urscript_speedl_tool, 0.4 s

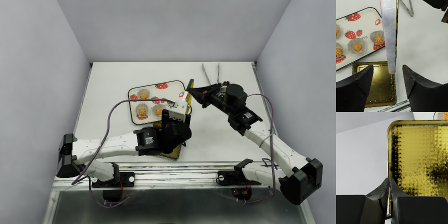R 97 622 469, -65 19 74, -1 97 -26, 2. L 46 693 360, 29 38 88, 95 -7 -29, 49. Camera 952, 0 86 50, 100 0 0

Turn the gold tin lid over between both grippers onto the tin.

speedl(in_tool([0.000, 0.000, 0.000, 0.00, 0.00, 0.00]), a=5) # right
rq_move(255) # right
speedl(in_tool([0.000, 0.000, 0.017, 0.00, 0.00, 0.00]), a=5) # left
rq_move(102) # left
